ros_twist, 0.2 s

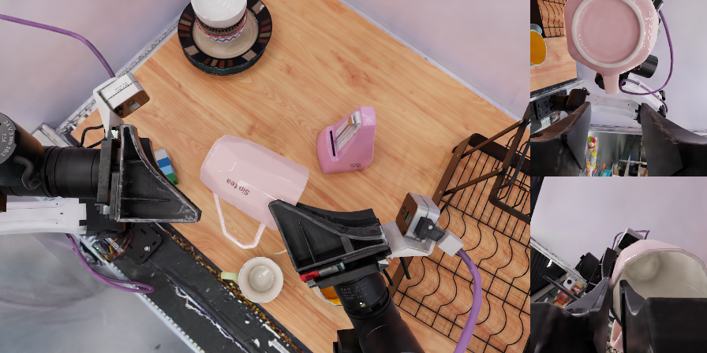R 196 29 383, 29 83 48, 52 28 -80, 7. L 125 113 365, 63 -76 -13, -5 -21 98, 47. Camera 132 2 763, 19 17 -97, 65 -76 0

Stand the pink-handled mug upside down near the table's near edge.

right_twist: {linear: {x: -0.004, y: 0.002, z: -0.003}, angular: {x: 0.00, y: 0.00, z: 0.00}}
right_gripper: {position: 0.000}
left_twist: {linear: {x: 0.000, y: 0.000, z: 0.000}, angular: {x: 0.00, y: 0.00, z: 0.00}}
left_gripper: {position: 0.047}
